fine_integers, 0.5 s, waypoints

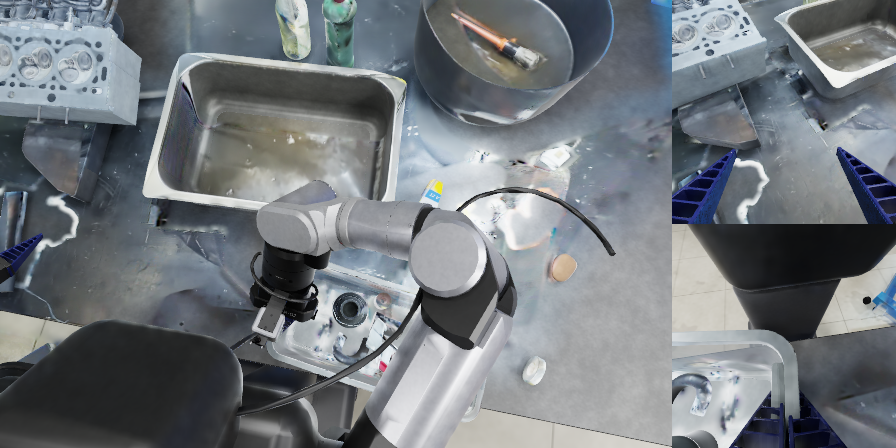R 144 -50 88, -70 9 -71, 14 99 -1, 6. L 251 420 217, 77 -30 -57, -37 -93 -2, 103. Camera 182 -169 874, 24 6 -97, 17 -98 -2
14410,-4951,8824,-1690,-23597,-492,595,25055,42015,21680,25962,-5136,13684,10340

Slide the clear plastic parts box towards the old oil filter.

14611,-4243,8817,-1966,-23475,-589,0,25055,42015,21680,25962,-5136,13684,10340
